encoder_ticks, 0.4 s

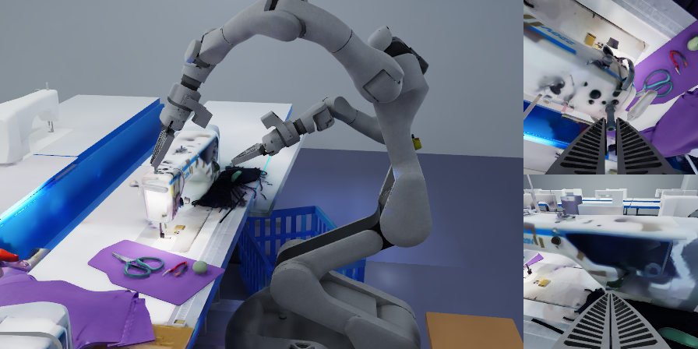R joints -98 -32 2 -157 53 -55 -35, 472 -152 144, 86 18 -47, 20 -98 -1, 0. L joints -65 21 145 -92 -11 -7 -55, 645 195 252, 41 21 -89, -46 89 0, 14. Camera 110 1778 810, 13 -93 -34, -99 -14 0
929,1679,2066,261,2648,1420,1646,0,1307,2290,3695,1004,1928,1964,1421,14

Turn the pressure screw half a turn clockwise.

929,1679,2066,261,2648,1420,1646,0,1270,2387,3733,992,2183,1707,1640,9
